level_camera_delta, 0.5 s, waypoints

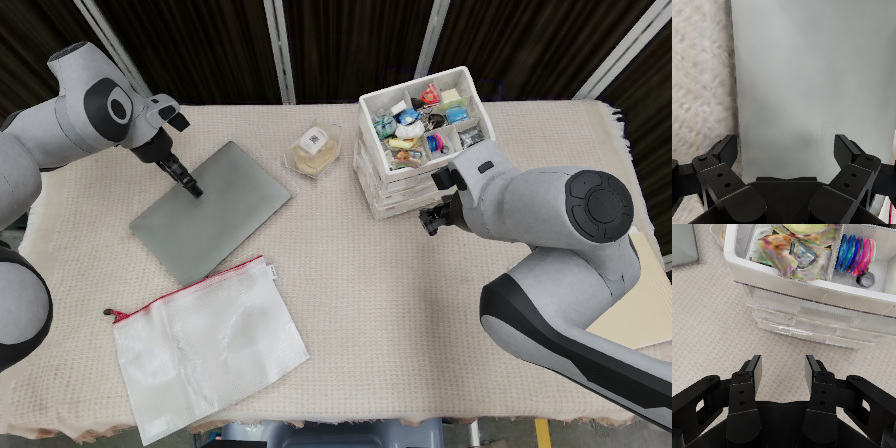R 179 641 260, -21 91 36, 85 -2 53, 40. L -324 798 377, 30 91 -28, 66 -42 -63, 85. Camera 831, 0 94 34, 100 0 0

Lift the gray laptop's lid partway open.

R427498464486469487545 L504503495500500500499
